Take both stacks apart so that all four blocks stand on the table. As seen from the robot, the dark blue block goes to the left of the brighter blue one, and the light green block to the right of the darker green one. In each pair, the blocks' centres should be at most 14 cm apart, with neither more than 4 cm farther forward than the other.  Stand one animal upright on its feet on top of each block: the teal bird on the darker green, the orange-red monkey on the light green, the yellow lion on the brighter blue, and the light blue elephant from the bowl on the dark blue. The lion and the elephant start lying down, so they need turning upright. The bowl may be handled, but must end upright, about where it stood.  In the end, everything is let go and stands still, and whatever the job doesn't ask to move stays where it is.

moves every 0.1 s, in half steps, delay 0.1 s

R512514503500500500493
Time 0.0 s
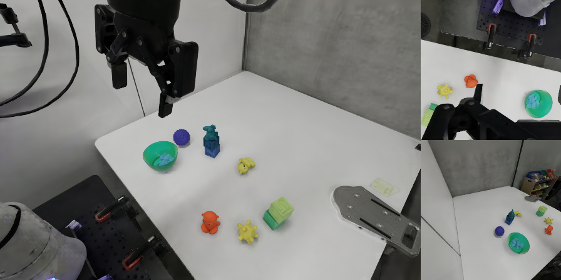C543 R471542314475597495418482555087e383483265

R523530507500500500493
R544556513500500500494
R564578516
R585606523501504498500
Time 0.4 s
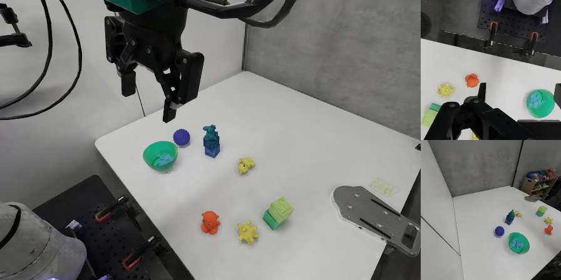C543 R474546315475597495419482555080e385482267

R600624527499506496500
R610636530498512493500
R614642531498514491500
R615642533499518489500
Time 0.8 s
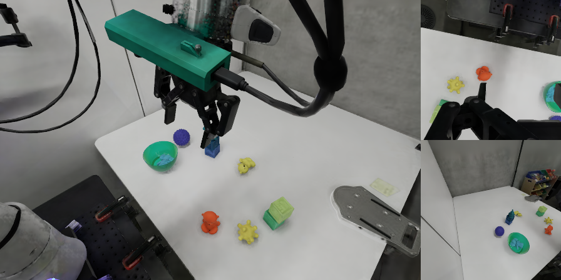C543 R488563319478597496421485559080e394479274

R617642536499522489500
R616640538499524489500
R618642538499526489500
R620640539500526487500
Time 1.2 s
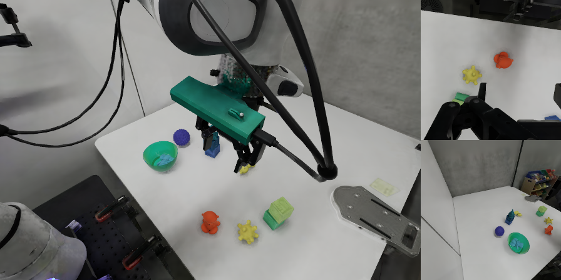C543 R504585323484599497425490565080e409478286

R624640538500528487500
R629638537500528487500
R633640537500528487500
R636642535498526487500
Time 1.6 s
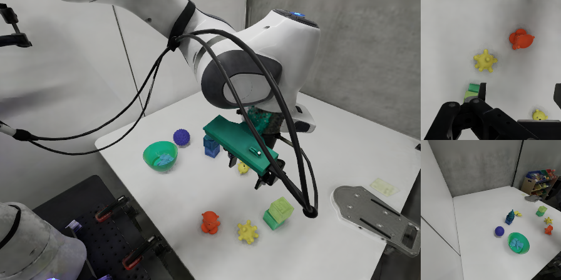C543 R519606329489599499433494574080e425483301

R636644533498526487500
R636646533500526487500
R636648535501526488500
R629644535501522490500
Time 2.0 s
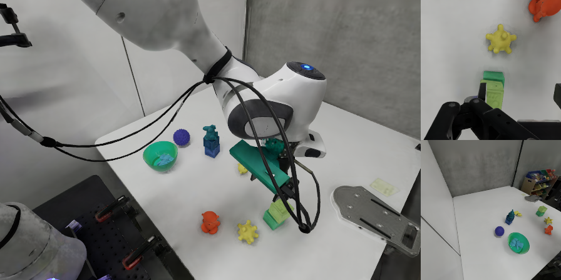C543 R535627333495600499442498581080e441494315

R623640534502520492500
R600618529502514494500
R580600525504510495500
R557560519504506495500
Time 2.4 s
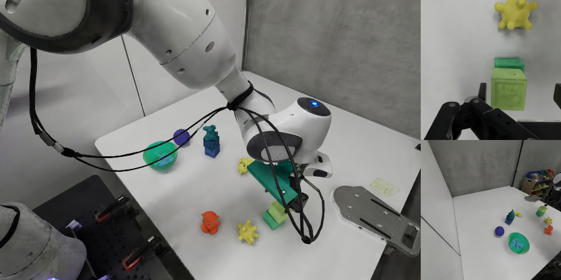C543 R549649337498600498448501585080e456511323

R541528516505506497500
R529506515505506497500
R523494513505506497500
R518492511505504497500
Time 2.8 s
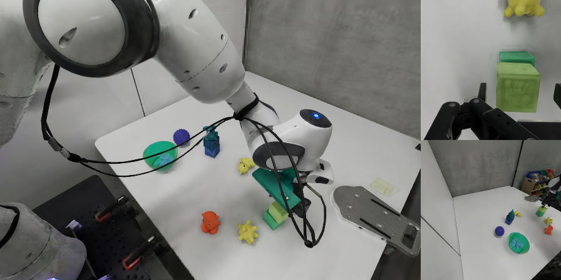C543 R552653337499600498448502586080e460517324

R514496510504504499500
R508498507
R505500504
hold
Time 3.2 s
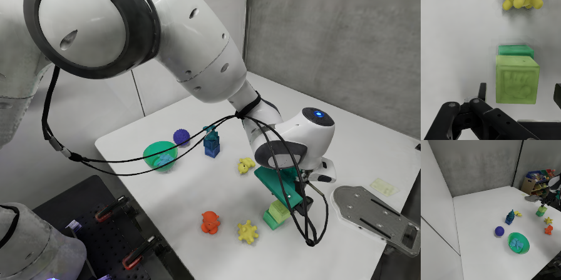C543 R554652339500600499450501586080e460517324

hold
hold
hold
hold
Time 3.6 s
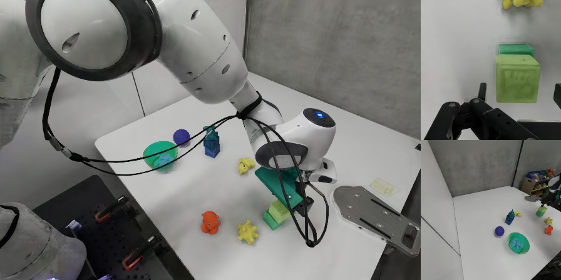C543 R554653339500600500450500587080e460517324

hold
hold
R500516500
R500534500
R500544500
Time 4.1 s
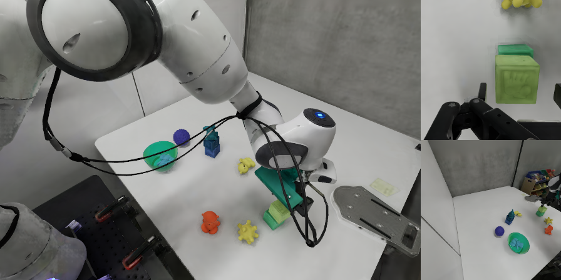C543 R554654339499600500450500587080e461518324

R504550501
R508544500
R512538501
R512528501
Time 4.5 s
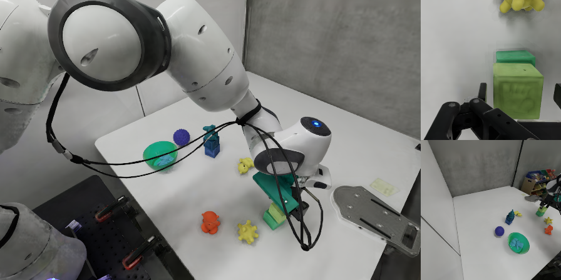C543 R552660339497600499450499587080e462521325

R512522501
R512514501
R510508501
R510504501
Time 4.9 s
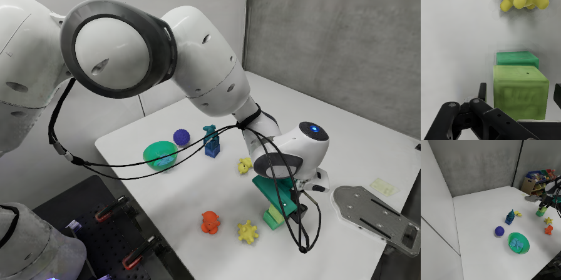C543 R553663339497600499450500587080e464524325

R510502501
R510502501502498494460
R509502498502498494460
R507502498501498496460
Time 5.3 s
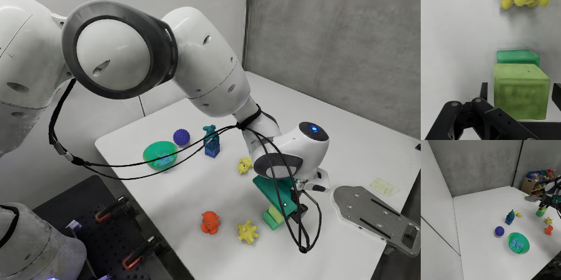C543 R553663339498600499450500587071e464524325

R501502498501498498460
R499500498502498501460
R498500499502498501460
R498500499502498501460
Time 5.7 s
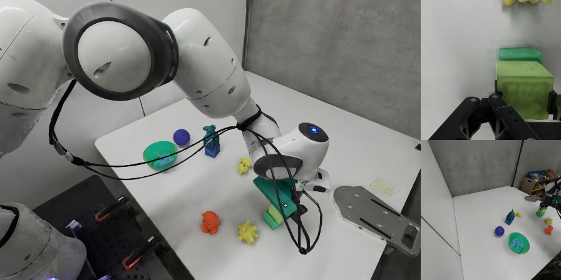C543 R554663339500600500451500587048e464524325

R498500499500498500460
hold
hold
hold
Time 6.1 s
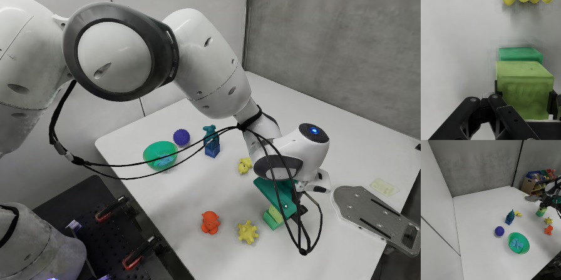C543 R554663339500600500450500587048e464524324

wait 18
R498480499
R498462499
R500428492500494500490
R507398483500490500490
R526410441499464502490
R539434401499442502490
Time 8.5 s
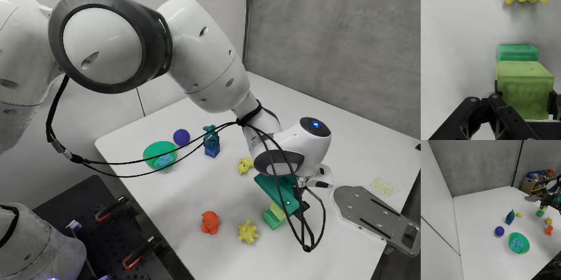C543 R555657339501600501446500584048e463520323

R547490380499428504490
R551536375499422504490
R543570408501426504490
R544588440501430502490
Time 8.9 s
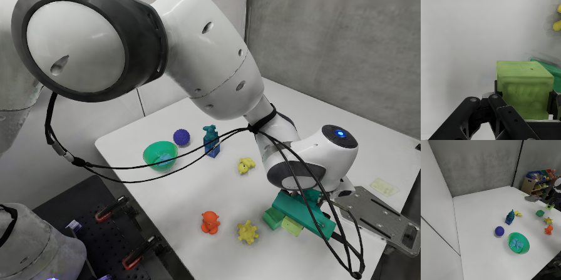C543 R559654322500600500421500561048e465519315

R544590471502448499490
R541584489501462498490
R538568497501478496490
R538556499501488496490
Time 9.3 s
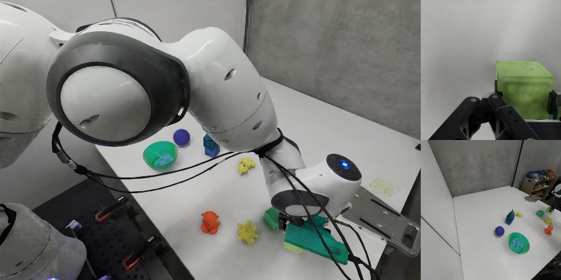C543 R560667316498600500408498538048e471526310

R536542498501494496490
R535532495
R535526495
R533522495
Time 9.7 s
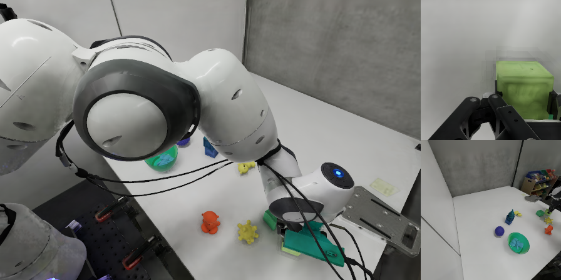C543 R561674317498600500406498535048e473531310

R533514495
R531510494
R531504492
R529502494
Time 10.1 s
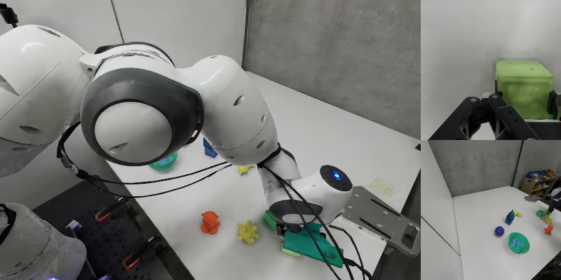C543 R561676317498600500406498534048e474533310

R529502494
R529502494
R524502495
R516502494
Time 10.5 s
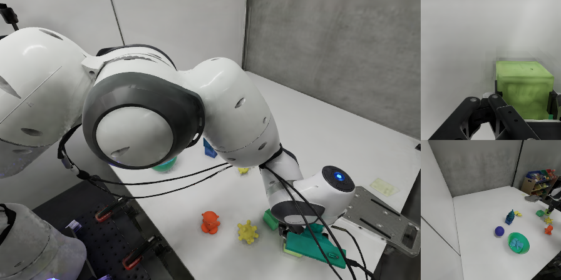C543 R563676317499600500406499534048e475534309

R507502498
hold
R497500503
R495498503
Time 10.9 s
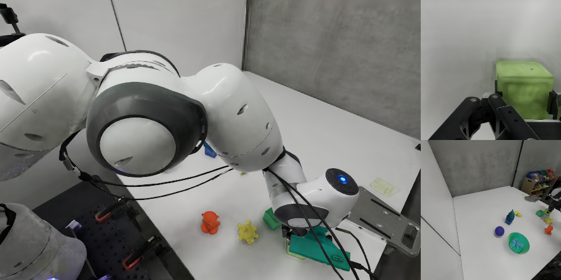C543 R565676316500600501406500534048e475536308

R495498503
R496498501
R496498499
R496498499
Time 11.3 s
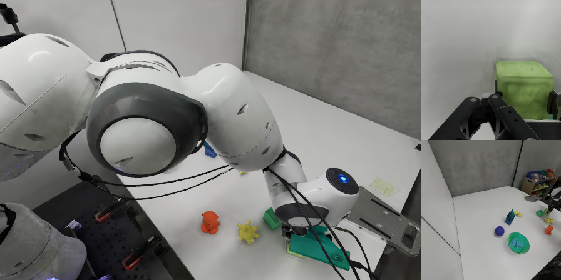C543 R565676316500600501406499534048e475536309

R496498499
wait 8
R496498499498500501532
R496498499498500501532
R498498499498500499532
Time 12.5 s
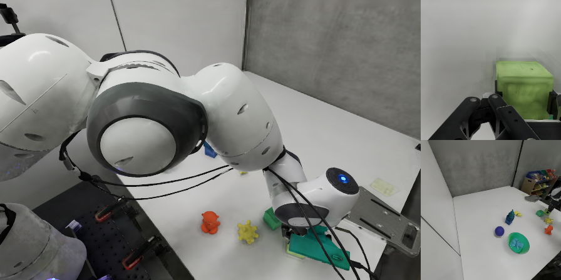C543 R565676316499600501406499534052e475536309

R501496498498500499524
R503478497501500498515
R503458497501502498505
R499424502500500500500
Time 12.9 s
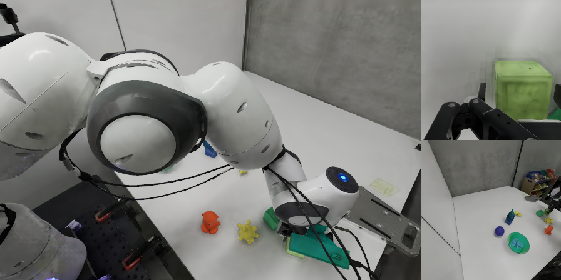C543 R565676317499600500406499534080e475535309

R494394507
R477370535500486500500
R461356564500476500500
R438372599500456500500
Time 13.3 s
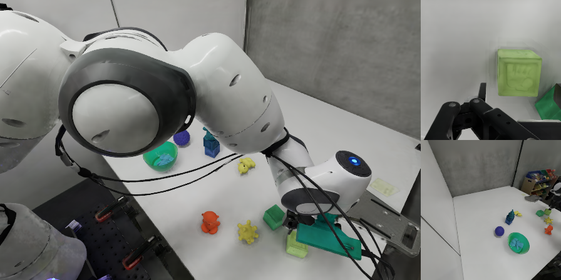C543 R566662319500600500405500531079e471527309

R423392623502442501500
R411424641502432501475
R410448647502430501475
R410464647502428501478
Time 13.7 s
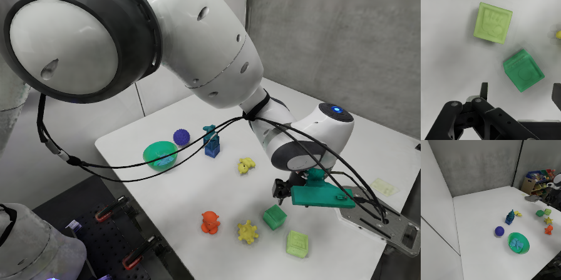C543 R557646338500600499400500504071e463514314

R412472645502426501488
R413474643502426501500
R413472641502426499500
R410470638504426499500
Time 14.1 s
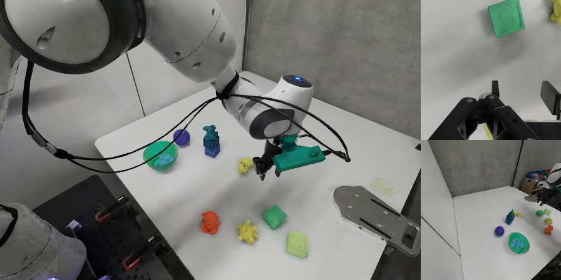C543 R543642361499600499405499468054e456509319

R407470635504426499500
R403468632502426501500
R400468629502426501500
R396468628502426501500
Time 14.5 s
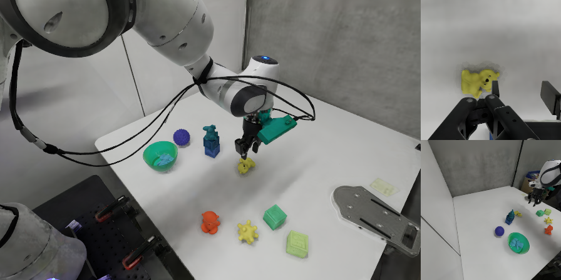C543 R529638383499600499423499436054e451506324

R392470627502426499500
R391472625502428499500
R389474624504428501500
R393478619504440501500
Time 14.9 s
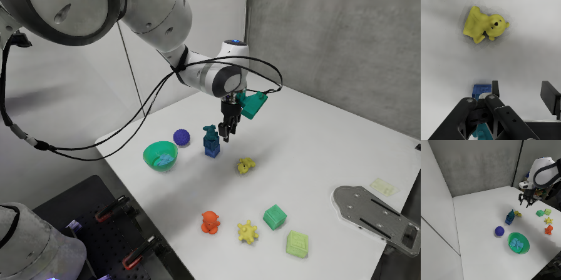C543 R509634406500600499456499410054e445505329

R398484616504452501500
R425500595502470499500
R451516575502482501500
R482518549502492501500
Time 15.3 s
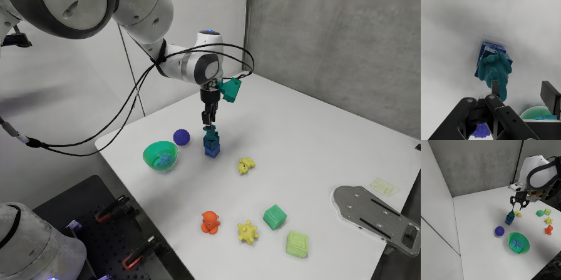C543 R494633418500600499473499404054e442504333

R504518530
R514512523
R517508520
R517506520
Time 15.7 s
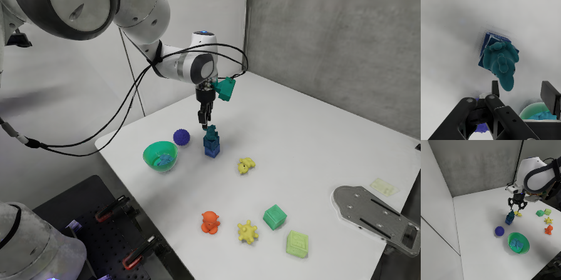C543 R491634421500600498476498403054e441506335

R517504520
R514506517
R509506511
R502504507
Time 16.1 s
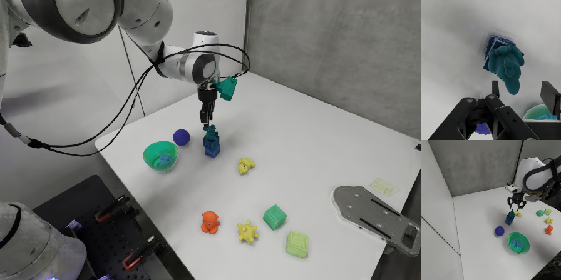C543 R493635422500600499475499403054e442507336

R499502504
R495498503
R496496501
R496496499
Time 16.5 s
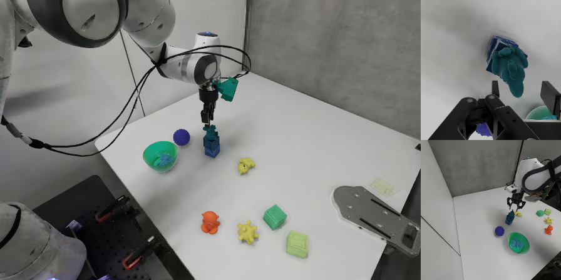C543 R494636423500600500475500403054e443508336

R497498497
R499498498
R499498496
R499498496
R499498498
R499498498
R497498497
R497498497
R497498497
R499498498
R499498498
R499498498
R503512497500496500500
R507526498
R509536498500494500500
R512544503502494499500
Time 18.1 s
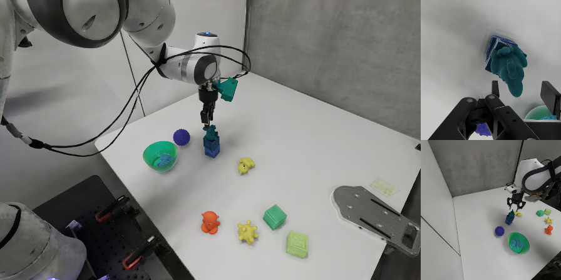C543 R493636423499600499476499403054e443508336

R513546506502494499500
R512544510504494499500
R513540512504496499500
R513534512504496499500
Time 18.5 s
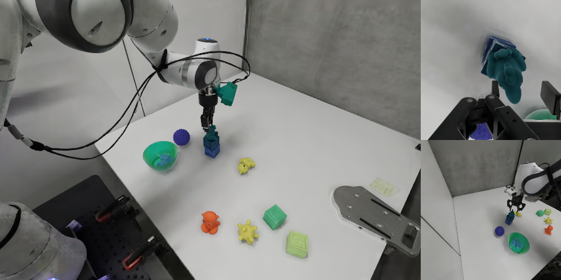C543 R493641422499600498477498403054e444510337

R515526513504496499500
R516520515505496497500
R516516515505496497500
R516514515505496497500
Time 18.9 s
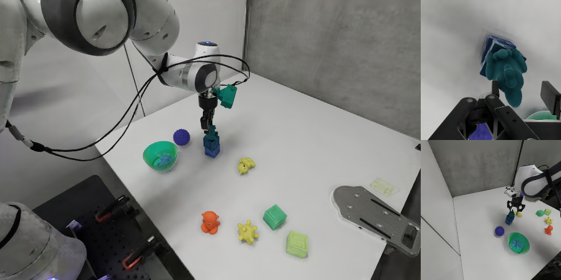C543 R493642422499600498477498403054e445511337

R517514513505496497500
R517516513
R514514510502496499460
R510510509502498499460
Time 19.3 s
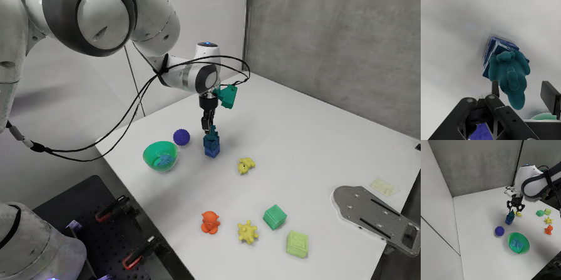C543 R494644422500600500478499402051e445512337

R506506508500498500460
R502500507500500500460
R499498504500500500469
R498498501500500500477
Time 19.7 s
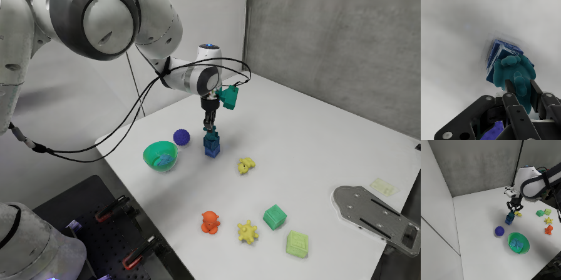C543 R495644423500600500478500402023e446513338

R496500499500500500477
R496500499500500500477
hold
hold
hold
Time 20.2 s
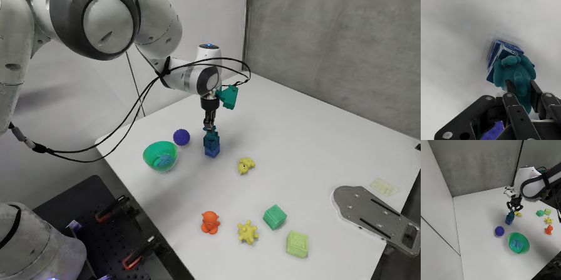C543 R495644424500600500479500402022e445513338

hold
R498478499
R498458499
R510432480
R519408462
R544416413497506503490
R567434370497510503490
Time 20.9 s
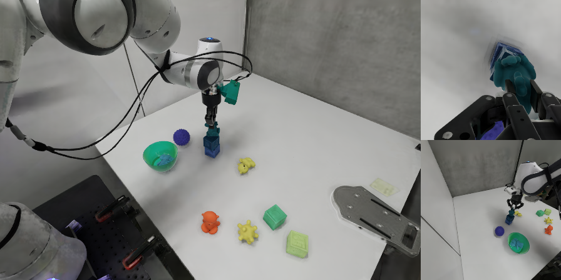C543 R498638423502600501479502402022e445510336

R581466334496514505490
R586488319496516505490
R582504320498518506490
R579510329499518502490
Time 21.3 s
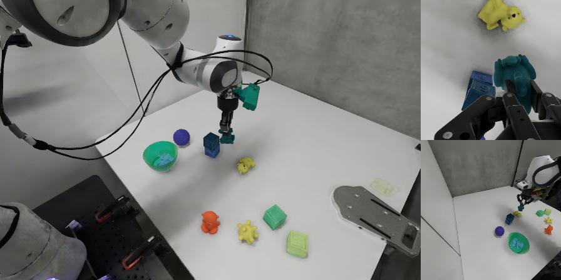C543 R513633402501600499472499404022e447504327

R576514339501518502490
R577516343502516501490
R578518346502516501490
R581522349502518501490
